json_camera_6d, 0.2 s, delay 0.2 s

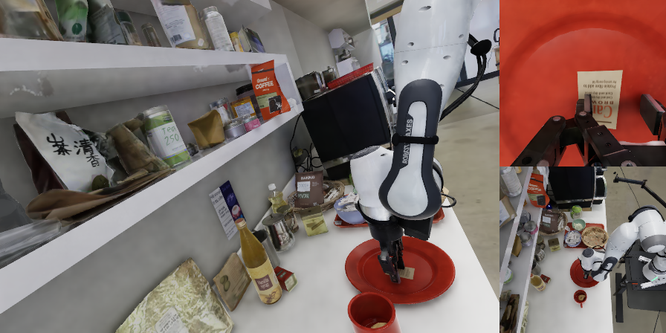R 393 281 639, 34 93 17, -63 36 -69, 52. Camera 548, -36 -91 -21
{"arm": {"position": [0.393, 0.281, 0.639], "rotation": [0.698, -0.123, -0.706, -0.632, 0.357, -0.688], "gripper": 0.052}}

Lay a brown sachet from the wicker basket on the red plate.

{"arm": {"position": [0.390, 0.279, 0.638], "rotation": [0.701, -0.117, -0.704, -0.633, 0.353, -0.689], "gripper": 0.052}}
